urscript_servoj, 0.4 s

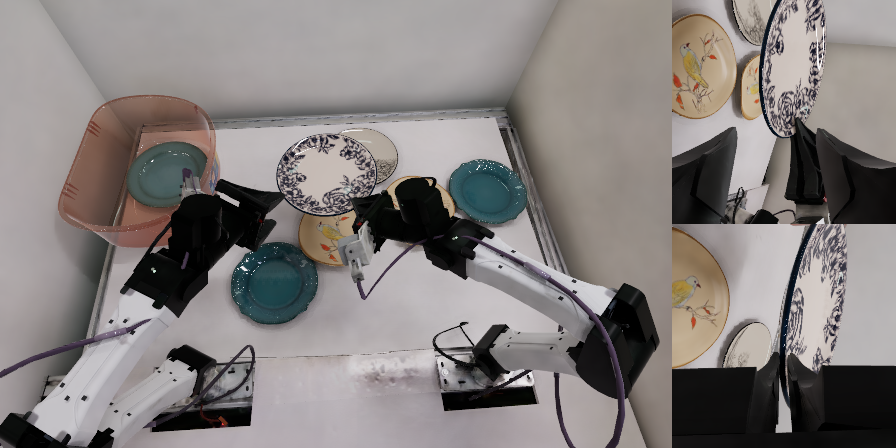R joints 41 70 50 -7 -15 -87, 297 -37 243, 48 75 -46, 40 28 87, 5. L joints -31 51 50 -24 -2 -82, 270 130 288, 82 -38 -44, 32 -34 88, 63. Camera -133 32 940, 49 -3 -87, -6 -100 0
servoj([0.7161, 1.2251, 0.8674, -0.1301, -0.2664, -1.5150]) # right
rq_move(241) # right
servoj([-0.5357, 0.8934, 0.8675, -0.4263, -0.0409, -1.4274]) # left
rq_move(71) # left

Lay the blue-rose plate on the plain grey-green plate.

rq_move(255) # right
servoj([-0.6184, 1.0960, 0.7776, -0.1436, -0.1393, -1.4916]) # left
rq_move(69) # left
